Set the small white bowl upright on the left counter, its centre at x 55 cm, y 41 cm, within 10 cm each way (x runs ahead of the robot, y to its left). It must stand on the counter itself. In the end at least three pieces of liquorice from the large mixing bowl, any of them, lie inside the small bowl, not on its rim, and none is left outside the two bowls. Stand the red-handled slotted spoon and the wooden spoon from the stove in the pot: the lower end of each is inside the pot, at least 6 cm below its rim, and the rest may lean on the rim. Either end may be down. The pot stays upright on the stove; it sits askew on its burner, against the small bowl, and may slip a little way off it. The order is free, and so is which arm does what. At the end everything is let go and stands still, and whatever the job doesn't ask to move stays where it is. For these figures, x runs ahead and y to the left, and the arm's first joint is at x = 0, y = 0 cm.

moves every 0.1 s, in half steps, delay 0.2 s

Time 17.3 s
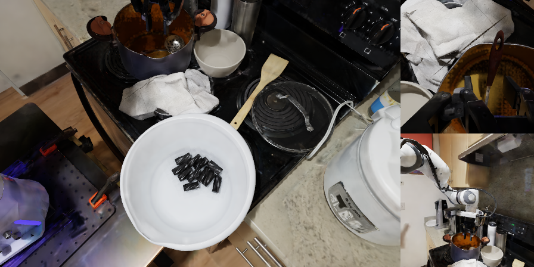C564 R474619380493595471405503531038e413508310

R656480419514518500500
R654494429516518501500
R655510437518518499500
R649544444519518497500
R645574446519518497500
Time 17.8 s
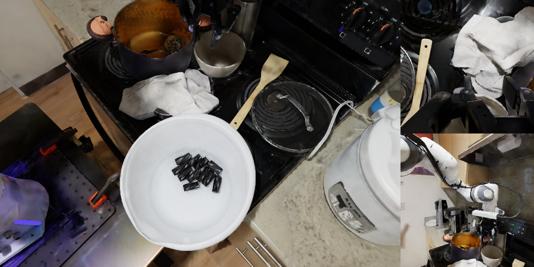C564 R503614360491597477410502543038e421510305

R625596458517516497500
R607606468515514496500
R580588483513510496500
R561568496513506496500
R541536509511502498500
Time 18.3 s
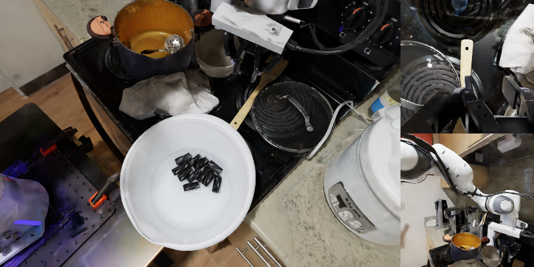C564 R524629347491598483416502554038e431516306

R528514513511500498500
R520502516511500498500
R516498515511500498500
R514500513509500497500
R512500510508500499500
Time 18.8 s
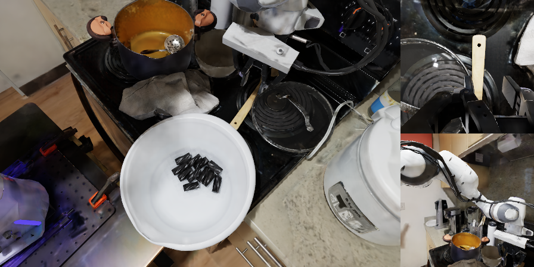C564 R528634347492598484416502555038e435519307

R511502508506500499500
R509502506
R506504503
R501504504
R499502504
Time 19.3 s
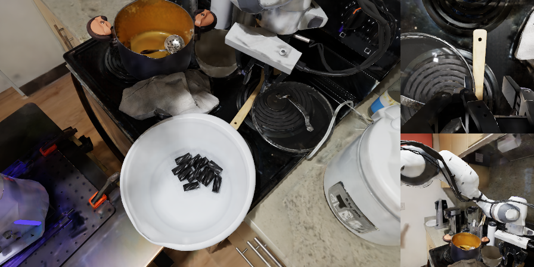C564 R529634348493599488417500555038e435519307

hold
hold
hold
hold
hold
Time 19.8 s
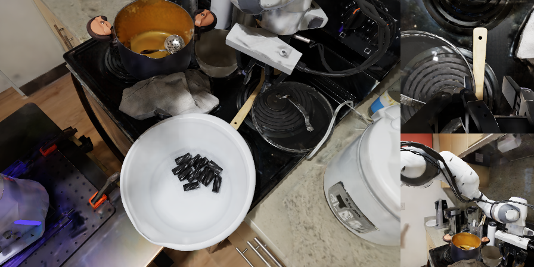C564 R529634349493599488416500555038e436520307

hold
R492514488502500498500
R485530479504500499500
R468562462509502495500
R451586445511502494500
R445602444511502494500
R442604448509502493500
R453584466507500495500
